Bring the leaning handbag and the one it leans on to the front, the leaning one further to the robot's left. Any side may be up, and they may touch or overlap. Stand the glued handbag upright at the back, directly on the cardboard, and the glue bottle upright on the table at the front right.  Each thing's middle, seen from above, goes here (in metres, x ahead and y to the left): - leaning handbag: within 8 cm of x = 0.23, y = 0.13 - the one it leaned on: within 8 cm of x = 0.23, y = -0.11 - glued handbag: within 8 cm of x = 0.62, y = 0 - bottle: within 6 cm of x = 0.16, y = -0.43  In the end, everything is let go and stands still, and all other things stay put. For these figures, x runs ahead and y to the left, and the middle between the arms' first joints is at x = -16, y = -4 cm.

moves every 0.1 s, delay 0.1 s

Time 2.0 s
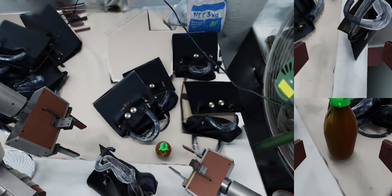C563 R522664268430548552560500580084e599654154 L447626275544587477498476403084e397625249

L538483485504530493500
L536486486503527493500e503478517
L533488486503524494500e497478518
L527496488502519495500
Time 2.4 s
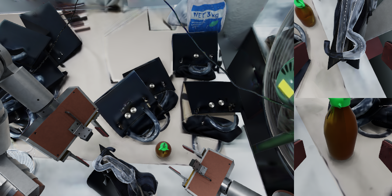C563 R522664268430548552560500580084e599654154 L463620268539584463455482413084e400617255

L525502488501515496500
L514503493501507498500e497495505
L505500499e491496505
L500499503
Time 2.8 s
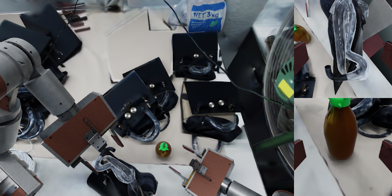C563 R522663268430548552560500580084e599654154 L470620264535583457439486422084e401613258

L501499502
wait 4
R486504508 L510509493500499500493
R472509515 L520517485500498500493
R468511518 L519522483e491510495
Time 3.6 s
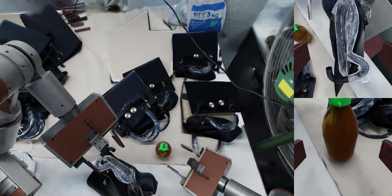C563 R519665270430548552560499580084e597654156 L473622262536583458440486421080e400614257

R471512518 L515524485e484507499
R479510514 L508521491
R485508510 L507515493
R492504505 L504507496e492500501
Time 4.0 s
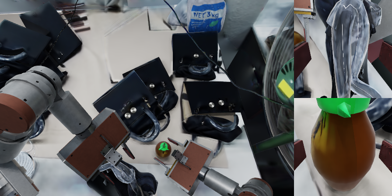C563 R508670278430548552560500580084e588657162 L479631256537583458441486421078e397617256

R497500501 L501502499e491497504
hold
hold
hold
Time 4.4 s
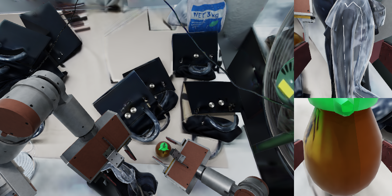C563 R507670278430548552560500580084e587657163 L479632256537583458441486421078e396618256

R500500500500500501460 L500500500500500499460
R500500500500500501460 L500500500500500499460
R500500500500500500460 L500500500500500500460
R500500500500500500460 L500500500500500500460
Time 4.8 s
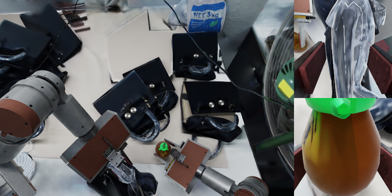C563 R507670278430548553560500580061e587657163 L479632256537583458441486421037e396618256

R500500500500500500460 L500500500500500500470
R500500500500500500460 L500500500500500500474
L500500500500500500474
L500500500500500500474
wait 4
R509489498500501500490 L496487505500498500490
R518477495500502500490 L493473509500497500490
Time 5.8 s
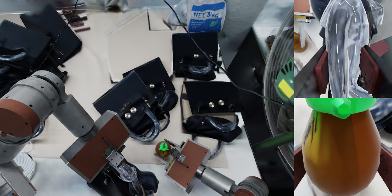C563 R508669278430548553560500580061e588657162 L479631256537583458441486420027e395617257

R537483489500507500490 L484467524500492500490
R554495484500511500490 L475468537500488500490e471473520
R562505480500513500490 L469472545500484500490e462475518
R563508479500515500490 L466476550500481500490
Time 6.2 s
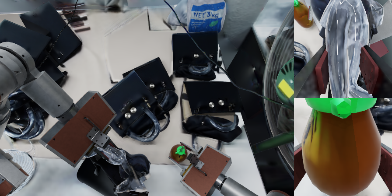C563 R528664272438547562571500571061e595652148 L470617270544583465455486412027e387608263

R564507478499516499490 L464479551500480500490
R564505479499516499490 L464480551501479500490
R562501480500516500490 L464481551501478500490
R560498480500515500490 L463481551500477500490
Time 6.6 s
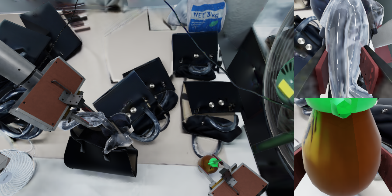C563 R551666264452547574584500554061e601644128 L457610289551583478480486403027e376602266

R552499483499513500490 L463480550500476500490
R545500486499511500490 L463479550500475500490e486489502
R533506489500508500490 L462478550501475500490e490489502
R524511492500505500490 L463478549501474499490
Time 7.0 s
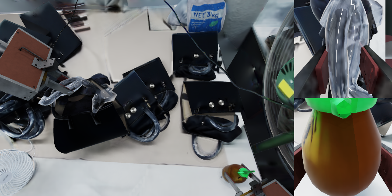C563 R572666257466548581592500538061e604634113 L442602310555583497516486402027e367597268

R513513495 L462478549500473499490
R506512498e498498497 L462477549500473500490
R502507499e495501498 L464478546501475500490
L466480543501477500490e500484505
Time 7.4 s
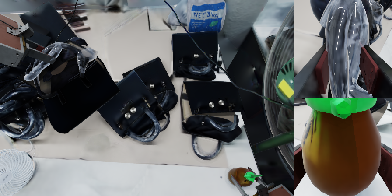C563 R578670255469548582593500536061e605630110 L427593331553583519552486416027e363590269

L469484537500480500490e503486505
L474486532500482500490
L479489527500486500490
L482491523501489500490
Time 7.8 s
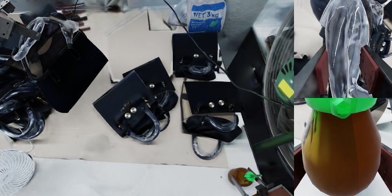C563 R578671255469548582594500535061e605630110 L415587346544583533574487434027e363584271

L490495512501494500490
L497498503
hold
hold
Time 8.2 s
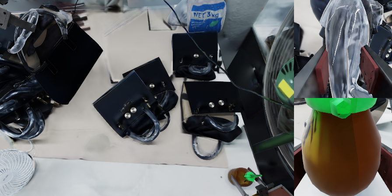C563 R578671255469548582594500535061e605630110 L411586350541583537579487440027e362582271

R500500500500501500523
R500500500500501500523
R499500500500500500517
hold
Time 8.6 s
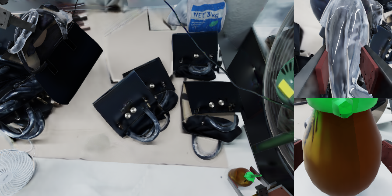C563 R578671255469548582594500535083e604630109 L411585350542583537579487440027e362582271

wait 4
R502488488
R504476476500501501500
R491478462501500506500
R477483452501498509500
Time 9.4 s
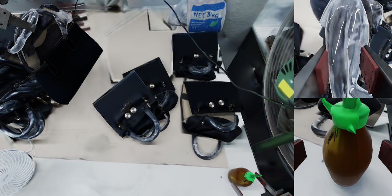C563 R577664248469546583594501534083e604624104 L411585350542583537579487440027e362582271

R456494466500494510500
R439501485501491510500
R435502511501489506500
R437502528500489502500e472556539
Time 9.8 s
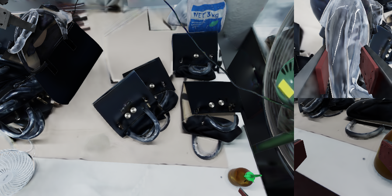C563 R553662239452540578588515546083e603621101 L411585350542583537579487440027e362582271

R443499542501488496500e456565553
R446497547499489494500
R451493552497490492500
R453489555496491491500
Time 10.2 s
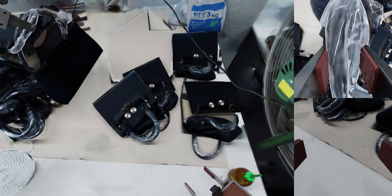C563 R534663255444545570581510558083e590642123 L411585350542583537579487440027e362582271

R456484557495492488500
R458480558493492487500
R463475559491493485500
R466471558489494483500
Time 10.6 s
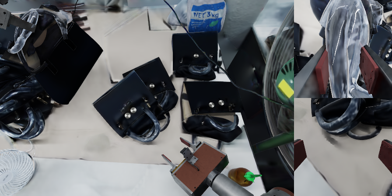C563 R516657278446562557575504566083e572656169 L411585350542583537579487440027e362582271

R472468551488496483500
R477467544488497483500
R483476534489498485500
R487483526490500488500e486460561
